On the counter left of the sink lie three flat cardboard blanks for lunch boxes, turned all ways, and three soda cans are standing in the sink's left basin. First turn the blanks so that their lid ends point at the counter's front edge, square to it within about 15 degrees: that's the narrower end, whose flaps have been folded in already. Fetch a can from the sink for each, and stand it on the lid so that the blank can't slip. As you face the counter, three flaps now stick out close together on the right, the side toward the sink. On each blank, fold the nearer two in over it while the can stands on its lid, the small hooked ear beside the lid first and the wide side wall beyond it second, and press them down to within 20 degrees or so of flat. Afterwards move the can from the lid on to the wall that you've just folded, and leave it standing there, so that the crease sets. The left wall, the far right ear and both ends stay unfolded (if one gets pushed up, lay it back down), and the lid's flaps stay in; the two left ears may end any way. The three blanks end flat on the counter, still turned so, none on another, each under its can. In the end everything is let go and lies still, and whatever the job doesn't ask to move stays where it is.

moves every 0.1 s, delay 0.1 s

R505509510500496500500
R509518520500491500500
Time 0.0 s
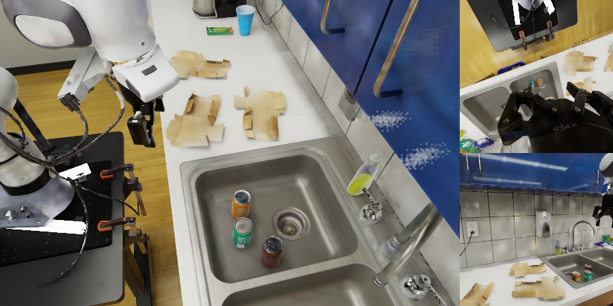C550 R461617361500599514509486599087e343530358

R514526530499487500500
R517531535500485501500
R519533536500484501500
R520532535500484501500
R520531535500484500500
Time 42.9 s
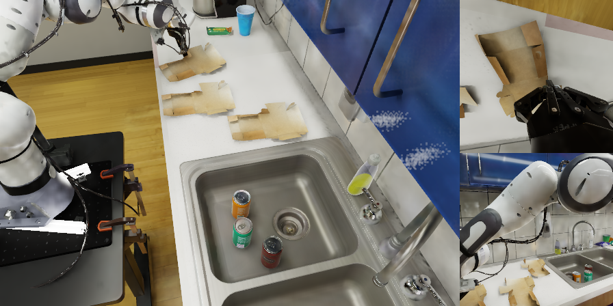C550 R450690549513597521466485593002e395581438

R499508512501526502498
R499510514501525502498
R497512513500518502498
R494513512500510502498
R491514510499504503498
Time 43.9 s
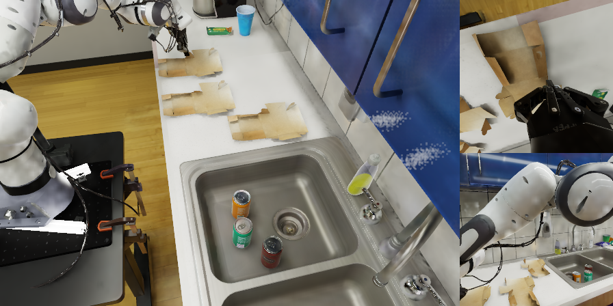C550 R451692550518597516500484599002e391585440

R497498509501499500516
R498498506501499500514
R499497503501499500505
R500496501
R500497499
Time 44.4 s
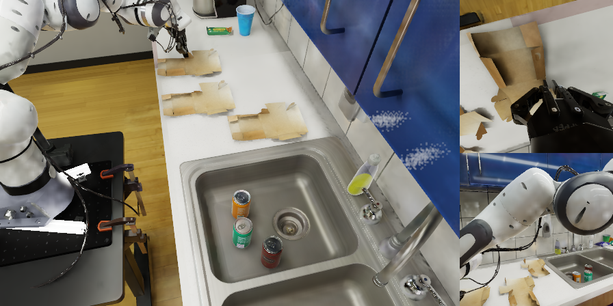C550 R450693553518597517499483599018e391589441

R500497498
R500498498
R500498498
R500498498
R500498498
R500498498
R499498498
R499499498
R498499498
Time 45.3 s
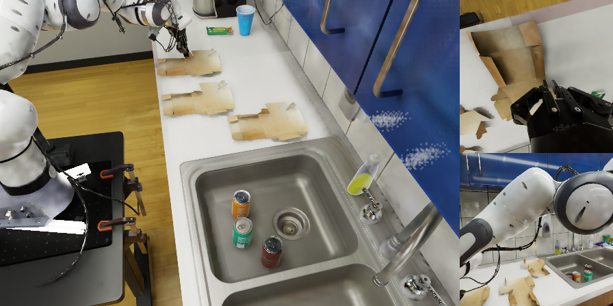C550 R450692553518597517500482598018e391588441

R499500498
hold
hold
hold
hold
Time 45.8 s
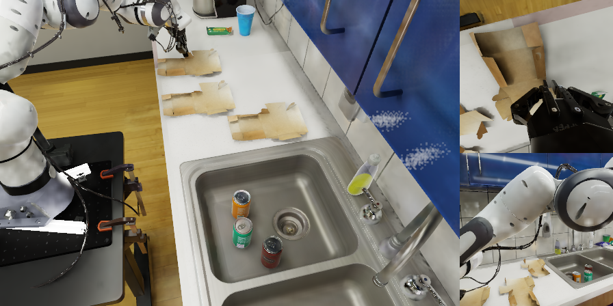C550 R450692552518597517499482598018e391587441

hold
hold
R498486498
R495472496
R494460490500500500540
R492454484499500500540
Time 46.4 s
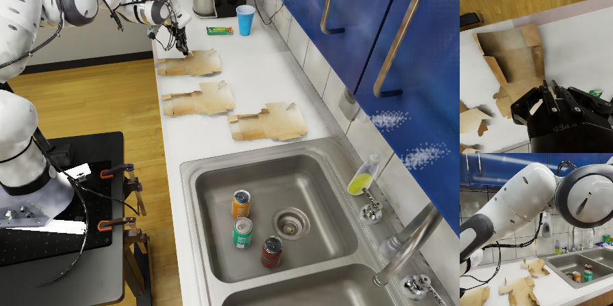C550 R450689553518597518499481598019e391584440

R497463471497499500540
R502474459496498500540
R508488450495497500540
R513495446496496499540
R516498445496496499532
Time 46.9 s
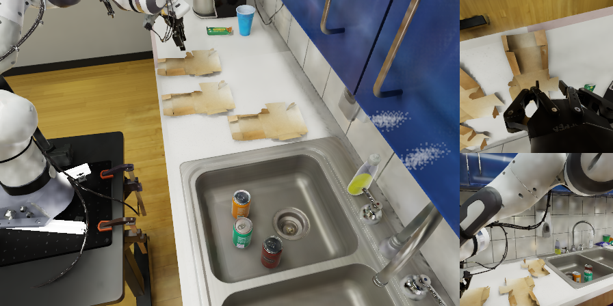C550 R450677546516597518497482598055e390571435

R516498446497496499524
R515497447497496500515
R515496449498496500507
R514495450498496500500
R514495451498496500500
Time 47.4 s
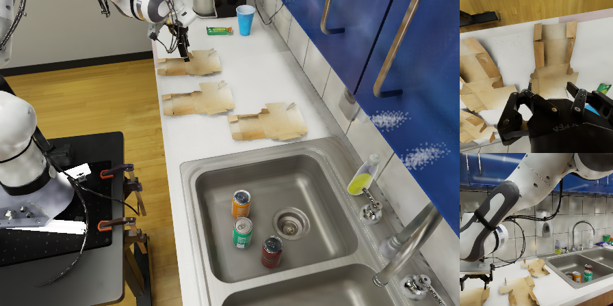C550 R456678525515598515491486599087e392560427

R515495451498496500500
R515495452498496500500
R516495453498496500500
R517495453499496500500
R517494454499496500500
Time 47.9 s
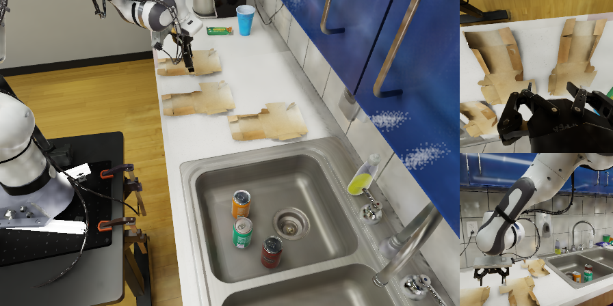C550 R462678508513598513486489598087e394552420

R518494454499497500500
R518494454499497500500
R518494455499497500500
R518495455499497500500
R519495456499497500500
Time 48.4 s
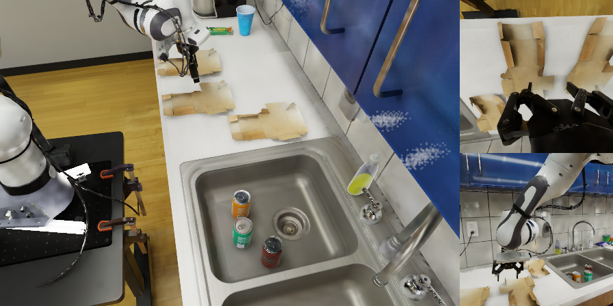C550 R467677490511599511481491598087e396546412

R519494456499497500500
R519494457499497500500
R520494457499497500500
R520494457499497500500
R520494457500497500500
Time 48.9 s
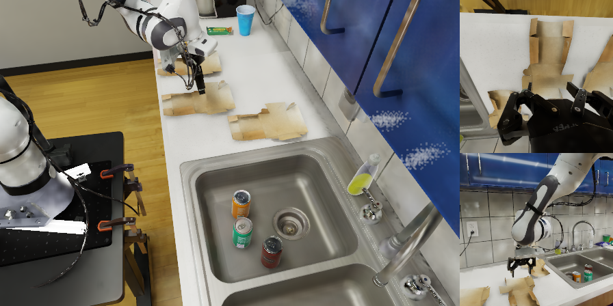C550 R473677473510599509475494597087e398542404

R521494457500497500500
R521494457500497500500
R521494458500497500500
R521494458500497500500
R521494459500498500500
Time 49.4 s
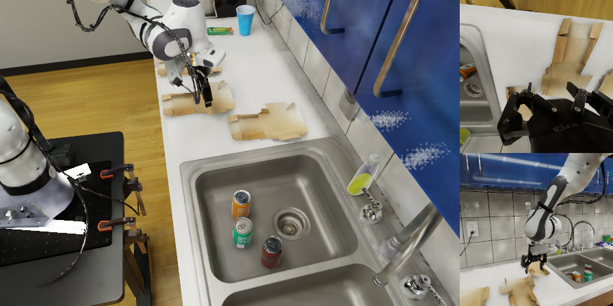C550 R478677455508599507469496595087e400539397

R522495458500498501500
R522495458500498501500
R522495457500498501500
R522496457500498501500
R522497457499497501500
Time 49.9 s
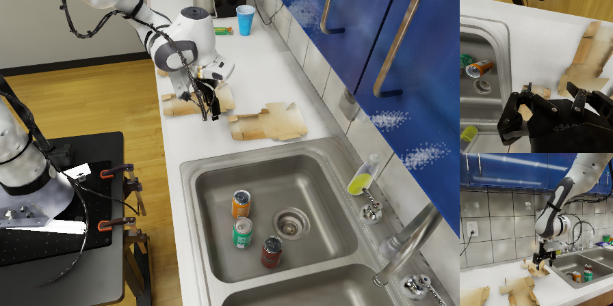C550 R484677439507600507464496593087e401538391

R522497457499497501500
R522499456499497501500
R522500455499498501500
R523502454499498502500
R523503455499498502500
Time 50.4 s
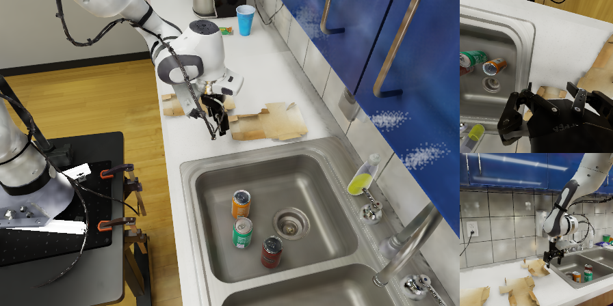C550 R490678422506600505459498591087e404537387

R523506455499498502500
R524509455498498502500
R525512455498498502500
R526515456498498502500
R527518456498498502500
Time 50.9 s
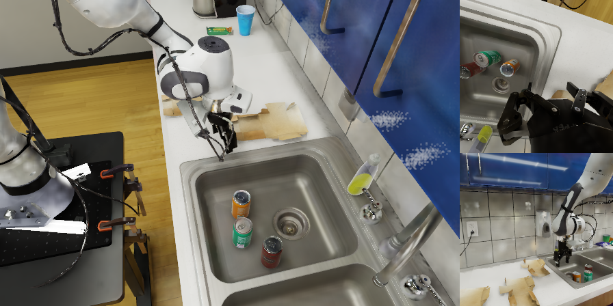C550 R494681406504600504454498589087e407538383

R529519457498498502500
R532520457498498501500
R533522457498497501500
R533522460
R532521464499498501500
